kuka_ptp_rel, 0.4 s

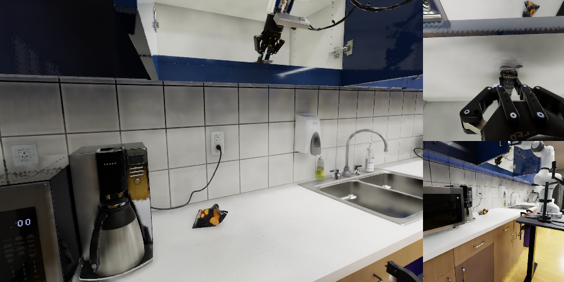R joints -48 8 44 -77 -3 115 -7, 697 -85 681, 53 0 -85, 0 100 0, 28. Camera -42 468 465, 91 -38 -13, -39 -92 -3

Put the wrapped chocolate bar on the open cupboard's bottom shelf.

PTP_REL {A1 0.12, A2 0.58, A3 0.17, A4 -0.88, A5 -0.57, A6 1.31, A7 0.30}
GRIP(0.0)
